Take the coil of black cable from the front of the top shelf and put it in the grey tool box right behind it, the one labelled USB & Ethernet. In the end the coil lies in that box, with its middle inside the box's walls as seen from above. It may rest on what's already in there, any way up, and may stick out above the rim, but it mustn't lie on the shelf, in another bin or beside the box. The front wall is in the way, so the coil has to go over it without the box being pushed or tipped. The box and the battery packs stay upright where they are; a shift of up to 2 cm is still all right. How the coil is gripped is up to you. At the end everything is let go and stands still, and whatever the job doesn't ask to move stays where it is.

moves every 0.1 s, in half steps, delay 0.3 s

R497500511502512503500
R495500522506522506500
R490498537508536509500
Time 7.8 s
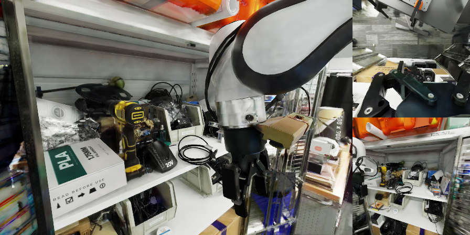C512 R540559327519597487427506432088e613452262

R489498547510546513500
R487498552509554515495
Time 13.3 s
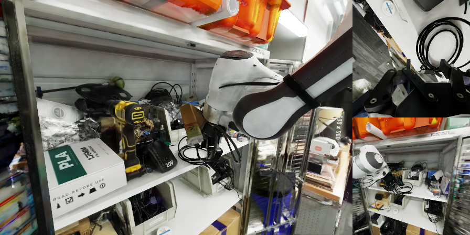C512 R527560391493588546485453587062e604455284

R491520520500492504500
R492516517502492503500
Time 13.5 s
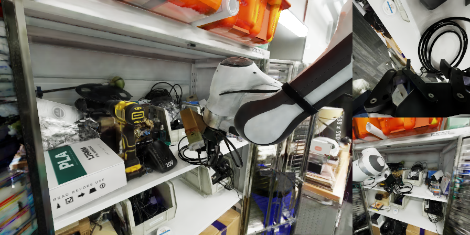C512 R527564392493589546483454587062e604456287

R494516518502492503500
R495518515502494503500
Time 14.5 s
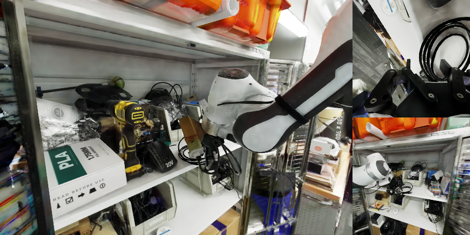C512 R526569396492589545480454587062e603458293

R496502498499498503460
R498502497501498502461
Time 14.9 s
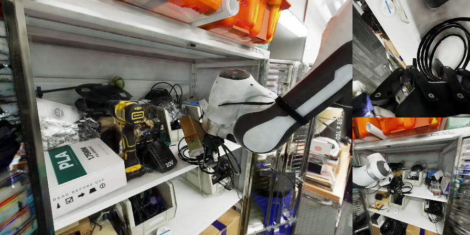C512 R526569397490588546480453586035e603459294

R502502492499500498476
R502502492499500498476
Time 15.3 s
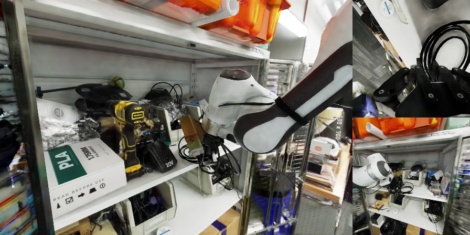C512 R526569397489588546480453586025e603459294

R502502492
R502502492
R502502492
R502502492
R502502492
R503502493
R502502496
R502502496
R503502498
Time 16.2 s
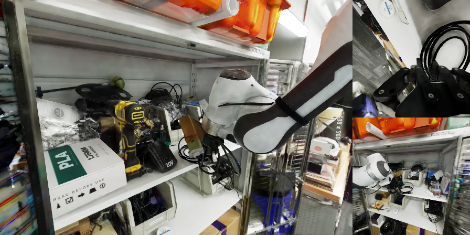C512 R525569397489588546480453586025e603459294

R503502498
R512494485
R524486474
R522486475
R519486481
R516472499506490499490
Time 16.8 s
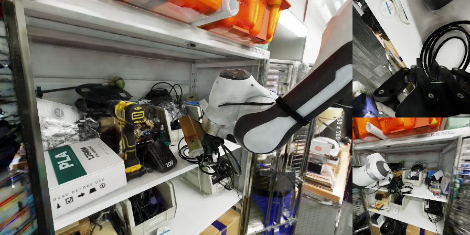C512 R526569396489588546480453586025e603458293

R516456514511480498490
R518438526517468497490
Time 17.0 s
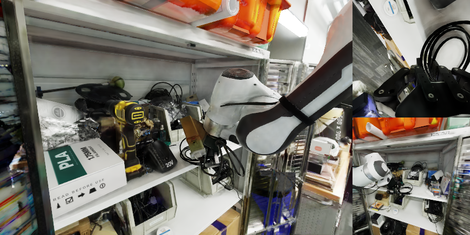C512 R527569393490589545480454586025e604457291

R524422535521460496490
R528414542526456496490
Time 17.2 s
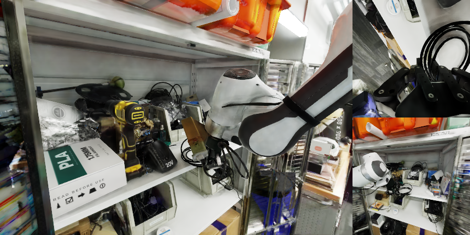C512 R528569391490589545477454586025e604457289

R531412542527454495490
R530414545527454495490
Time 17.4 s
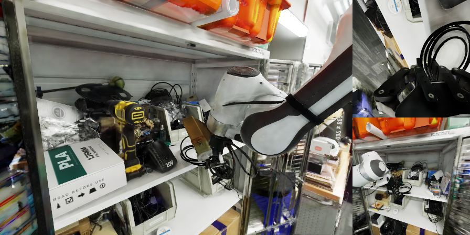C512 R528567392488588546469453583025e605456288

R530416545527454495490
R529418550527454495490
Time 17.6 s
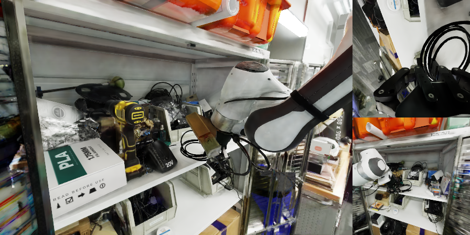C512 R530562394484586548460450576025e606455285

R528420553529454494490
R526422557529454494490
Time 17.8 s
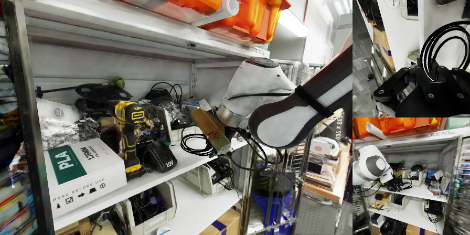C512 R531558396480584550450447568025e607454283

R522422559529454494490
R519426558529456494490
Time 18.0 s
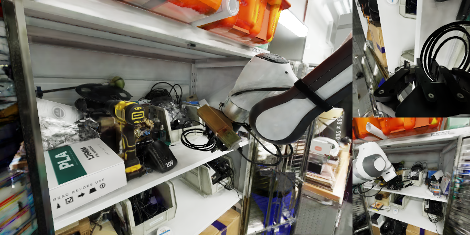C512 R533554398475582552442445560025e607454281

R515436552525466494490
R515432559526464493490
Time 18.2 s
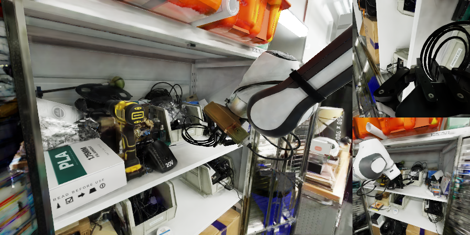C512 R535550401470580553435443550025e608454280

R515428566528462492490
R517422574531456493490
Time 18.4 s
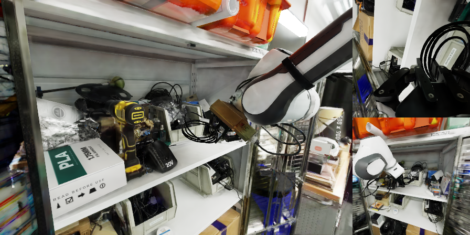C512 R536547403466578553429442540025e608454279

R512434565523468495490
R506448552517480497490
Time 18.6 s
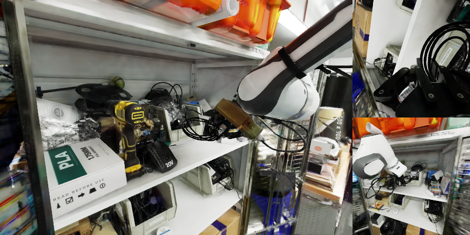C512 R537545405462576553425441531025e608453279

R502462541511490498490
R499472533509494499490
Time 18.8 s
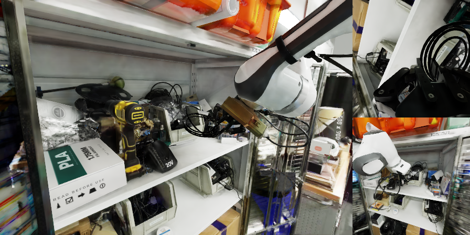C512 R539541408458574553422441520025e609453279

R501476532507498500490
R502476534507498500490
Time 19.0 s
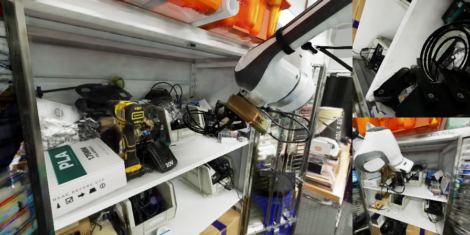C512 R539539409456573553420441515025e609453279

R503480531
R501488525
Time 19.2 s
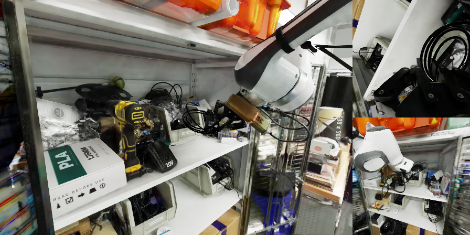C512 R539539409456572553420441513025e609453279

R499496514
R499502506
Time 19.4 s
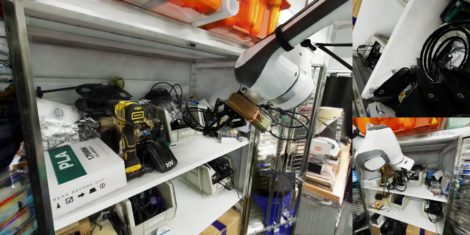C512 R539537411456571554420441512025e609454279

hold
hold
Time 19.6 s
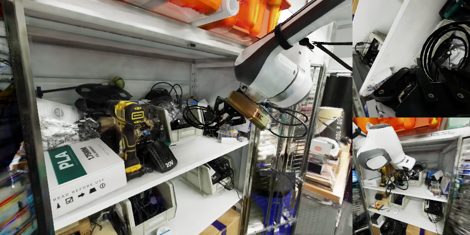C512 R539536413455571555420441511025e609454280

hold
hold
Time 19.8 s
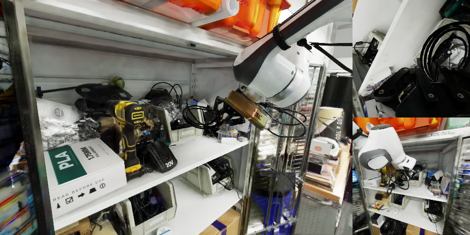C512 R539536414455571555420441511025e608454281

hold
hold
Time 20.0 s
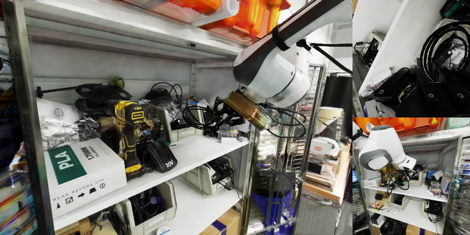C512 R539536414455571555420441511025e608454281

hold
hold
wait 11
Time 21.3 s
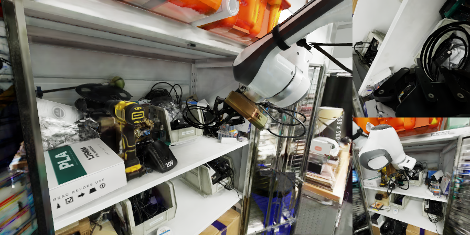C512 R539536414455571555420441511025e608454281

hold
hold
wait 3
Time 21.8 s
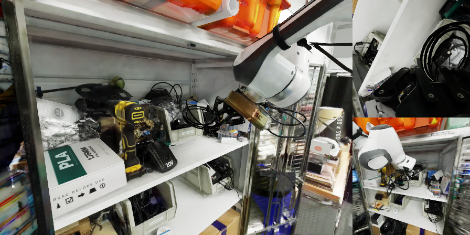C512 R539536413455571555420441511025e608454281

hold
R482496525
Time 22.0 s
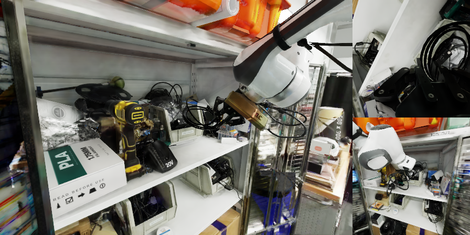C512 R539536413455571555420441511025e608454281

R465492550503500501490
R461492555
R448494576504502500490
R441498590504502500490
R432498603506502499490
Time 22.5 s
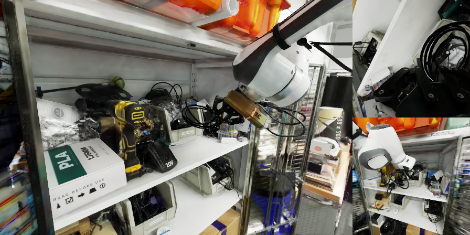C512 R538535414455570555420441510025e608454281

R441502590
R437506593506502501490
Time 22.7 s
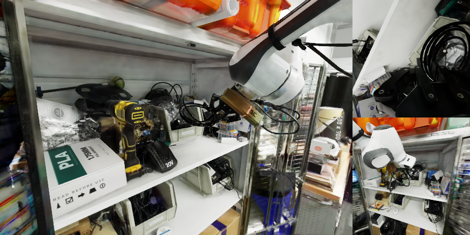C512 R535533417455570556420441509025e607455284

R435508596506502501490
R432506603507502500490
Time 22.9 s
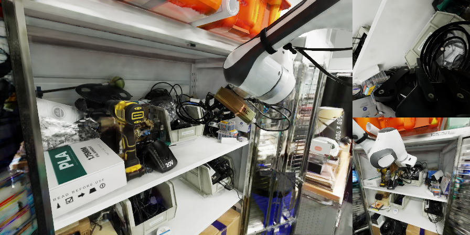C512 R531532422455569556420441509025e605456288

R442508592506502499490
R446518587
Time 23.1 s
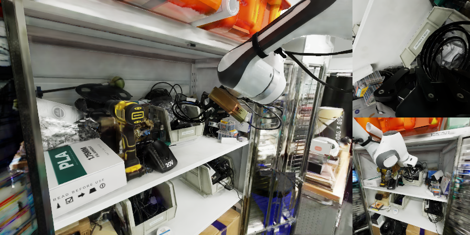C512 R528532426455569557420441508025e603458292

R452524579
R455526572
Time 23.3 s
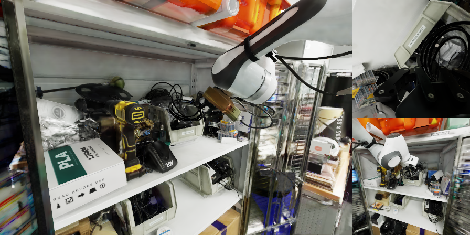C512 R524532431455568558420440507025e601460296

R459526563
R463524555
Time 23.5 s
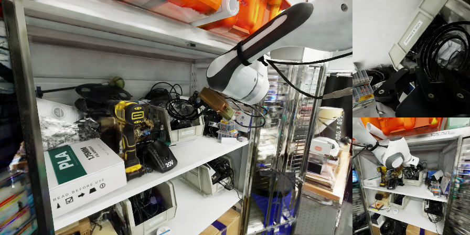C512 R521532435455567559420440507025e598462300

R467522549
R472520543
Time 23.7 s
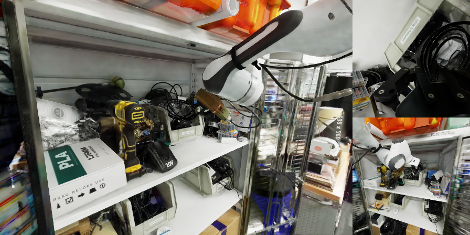C512 R518533439455567559420440507025e597465303

R475520539501500497490
R476520538
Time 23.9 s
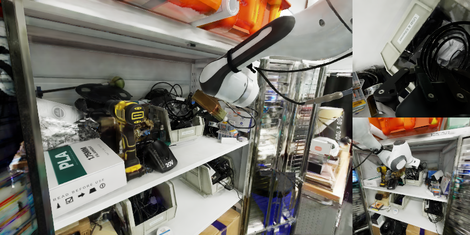C512 R517534441455567559420440507025e595466305

R479520534
R482522528
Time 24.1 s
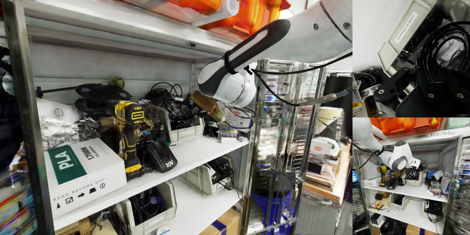C512 R515535443454566559420440506025e594468307

R484524524
R486522520
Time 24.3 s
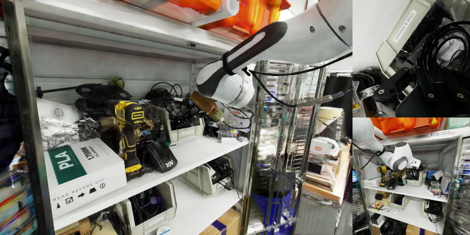C512 R515535444454566559421439506025e594469308

R488518519
R487516517
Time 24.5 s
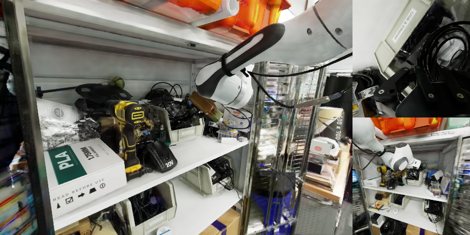C512 R514535445454566559421439506025e593469309

R487514517
R491514515
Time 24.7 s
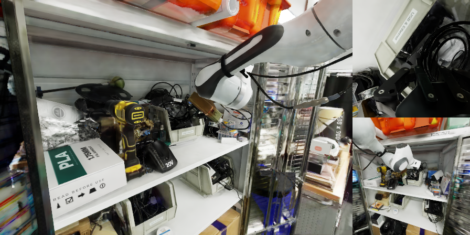C512 R514536445454566559421440506025e593470309

R493512511
R498508508
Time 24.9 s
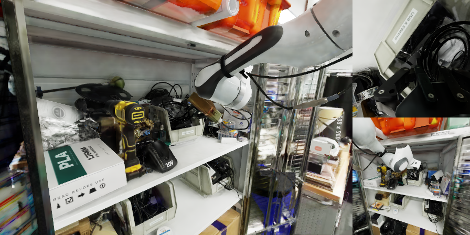C512 R514536446454566559420440506025e593470310

R502510503
R504510502
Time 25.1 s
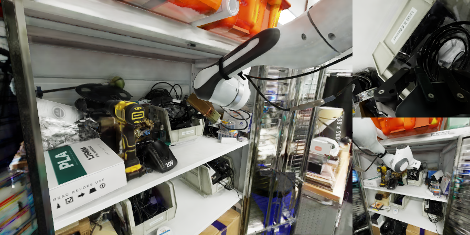C512 R513537447455566559420440506025e592471310

R504510500
R506510499
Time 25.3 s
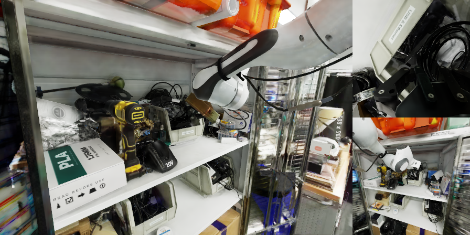C512 R512537447455566560420440506025e591472311

R506510499
R506508499500500500516
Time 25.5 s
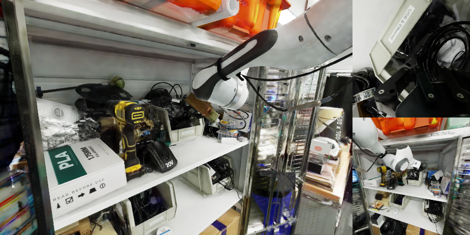C512 R512537448455566560420440506025e591472311

R504508500500500500516
R506508499500500500516
R503504498500500500509
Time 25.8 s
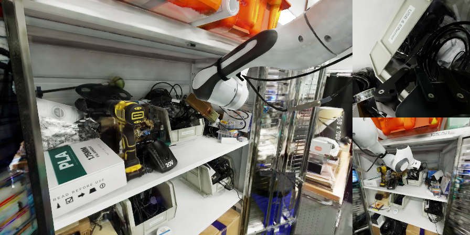C512 R512537448455566560420440506025e591472311

hold
R500498496
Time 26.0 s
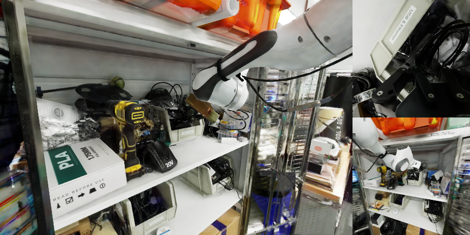C512 R512538448455567559420441506036e591472311

R500498496
R500498496
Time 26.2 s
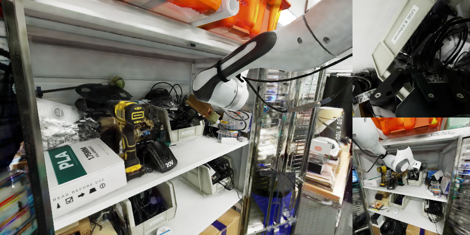C512 R513538448455567559420441507040e591472311

R500498496
R500498496
R500498496
R503488489
R506478482
R519456462
R535434443
R551430422500500500530
R561438411500500500530
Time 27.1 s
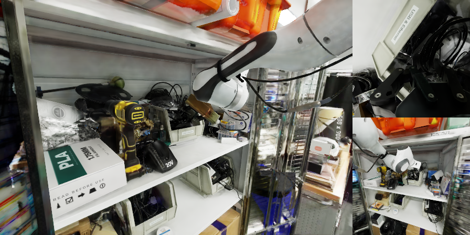C512 R513538448455567559420441507040e591472311

R562452410500500500527
R552468424500500500518
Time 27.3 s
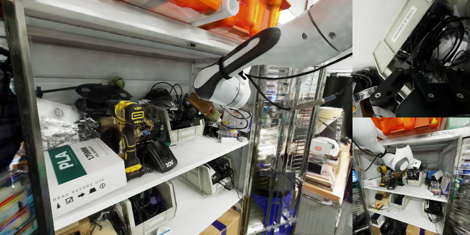C512 R514535446455567560420440506042e593470309

R545476432500500500527
R538482444500500500518
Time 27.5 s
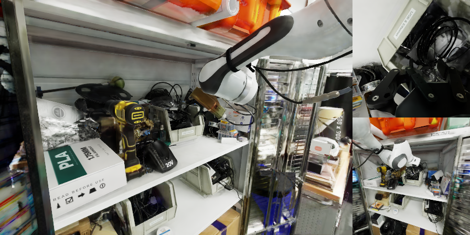C512 R517531441455567560420441506057e595466304

R533482451501500502517
R529480459501500502508
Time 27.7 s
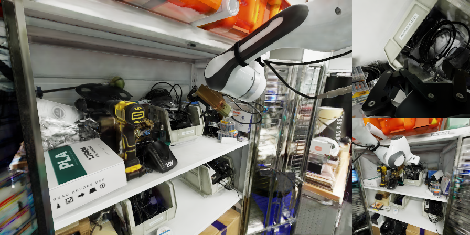C512 R521529437456567560420441507071e598463300

R525480464
R522478468
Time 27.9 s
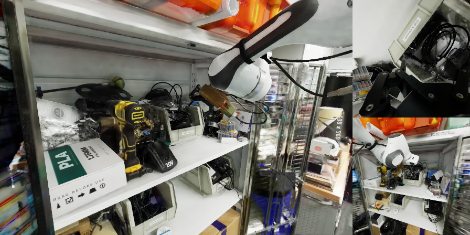C512 R523529434456567559419441507084e600461297

R521478469
R522478470
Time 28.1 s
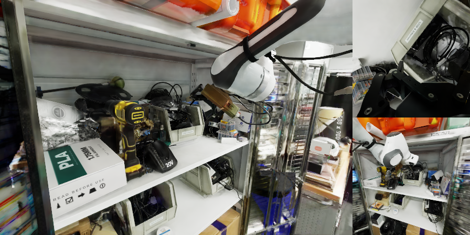C512 R524529432456567559419441507088e601460295

R521480473
R517480478
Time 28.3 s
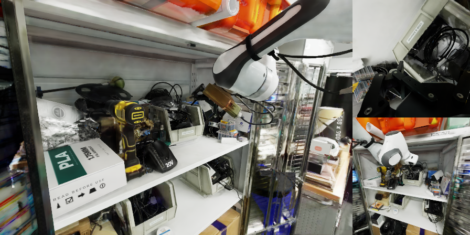C512 R525529430456568559419441507088e602459294

R513482483
R511482487
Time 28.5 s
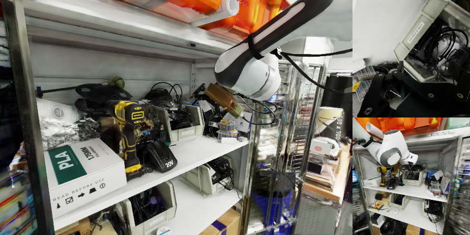C512 R526528429456568559419441507088e602458293

R509482488
R508482490
